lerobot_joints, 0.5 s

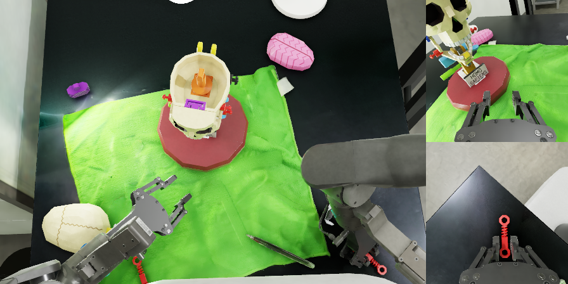R joints 84 34 -134 -107 -32 -55 58, 171 -254 15, -36 -36 -86, -69 72 -1, 17. L joints -4 63 74 -110 -10 -20 23, 281 75 78, 67 -70 -25, -74 -60 -30, 33. Camera 105 19 891, 30 -1 -95, -3 -100 0
{"right_j1.pos": 83.8, "right_j2.pos": 34.5, "right_j3.pos": -134.3, "right_j4.pos": -107.3, "right_j5.pos": -32.0, "right_j6.pos": -54.7, "right_j7.pos": 58.2, "right_grip.pos": 24, "left_j1.pos": -4.3, "left_j2.pos": 62.5, "left_j3.pos": 74.2, "left_j4.pos": -109.7, "left_j5.pos": -10.5, "left_j6.pos": -19.6, "left_j7.pos": 23.4, "left_grip.pos": 45}

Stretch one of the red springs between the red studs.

{"right_j1.pos": 83.5, "right_j2.pos": 34.3, "right_j3.pos": -134.6, "right_j4.pos": -107.2, "right_j5.pos": -31.9, "right_j6.pos": -53.8, "right_j7.pos": 58.8, "right_grip.pos": 0, "left_j1.pos": -11.7, "left_j2.pos": 71.4, "left_j3.pos": 73.5, "left_j4.pos": -112.0, "left_j5.pos": -8.7, "left_j6.pos": -18.3, "left_j7.pos": 2.5, "left_grip.pos": 39}
